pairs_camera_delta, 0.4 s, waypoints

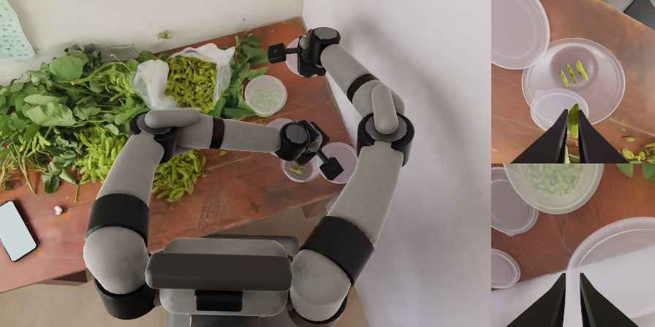R 164 -242 1148, 0 29 96, 3 -96 29, 14. L 147 -25 1137, -2 29 96, -76 62 -20, 10. Camera 1186, 1 -29 -96

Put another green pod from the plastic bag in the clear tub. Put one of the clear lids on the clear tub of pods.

R: position x=+0 y=+0 z=+0 rotation rx=+0.0 ry=+0.0 rz=+0.1 grip=-14 | L: position x=+11 y=+11 z=+13 rotation rx=+0.1 ry=+0.1 rz=+0.3 grip=-2
